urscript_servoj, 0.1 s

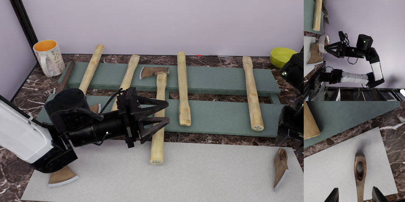R joints 30 83 55 -60 0 50, 219 -289 92, 4 4 -100, -41 -91 -5, 46. L joints -53 98 27 76 21 -100, 211 25 200, 27 -96 7, 13 11 98, 42. Camera -120 30 562, 71 4 -70, 5 -100 -1
servoj([0.5162, 1.4443, 0.9660, -1.0391, -0.0048, 0.8764]) # right
rq_move(129) # right
servoj([-0.9174, 1.7181, 0.4797, 1.3185, 0.3734, -1.7520]) # left
rq_move(140) # left

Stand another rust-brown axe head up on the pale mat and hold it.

servoj([0.5165, 1.4446, 0.9670, -1.0788, -0.0050, 0.8778]) # right
rq_move(126) # right
rq_move(139) # left
